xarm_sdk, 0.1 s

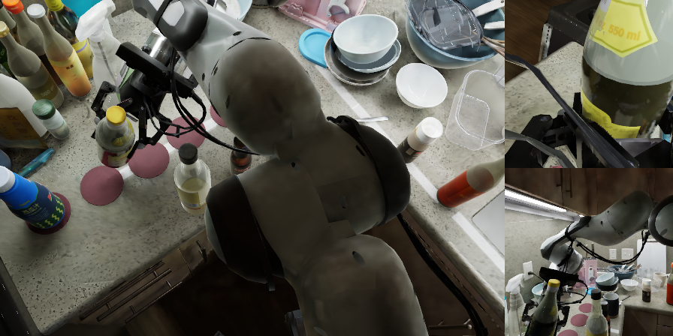R 486 399 157, -75 53 -39, 44 85 31, 68. Camera 156 201 853, 37 -8 -92, -4 -100 7
arm.set_servo_cartesian([486.0, 398.7, 156.7, 141.9, -60.4, -172.9])
arm.set_gripper_position(655)

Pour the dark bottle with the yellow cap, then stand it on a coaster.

arm.set_servo_cartesian([463.1, 442.4, 134.6, 167.8, -68.0, -205.4])
arm.set_gripper_position(267)
